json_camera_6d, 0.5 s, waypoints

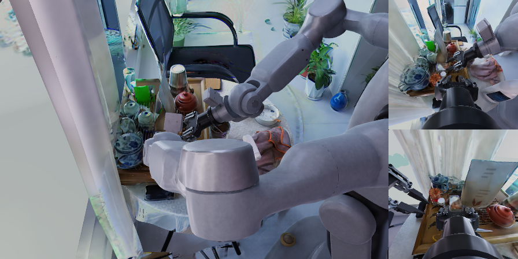R -69 21 1173, -74 36 56, 9 -78 62, 48. L -38 55 1065, 9 1 100, 99 9 -9, 31. Camera 974, 0 -68 -74
{"right": {"position": [-0.069, 0.021, 1.173], "rotation": [-0.665, -0.506, -0.550, 0.087, -0.783, 0.616], "gripper": 0.048}, "left": {"position": [-0.038, 0.055, 1.065], "rotation": [0.092, -0.996, 0.003, 0.992, 0.092, -0.087], "gripper": 0.031}}

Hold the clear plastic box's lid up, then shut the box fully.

{"right": {"position": [-0.067, 0.029, 1.169], "rotation": [-0.670, -0.498, -0.551, 0.075, -0.783, 0.617], "gripper": 0.063}, "left": {"position": [-0.038, 0.055, 1.065], "rotation": [0.095, -0.996, 0.004, 0.992, 0.094, -0.086], "gripper": 0.030}}
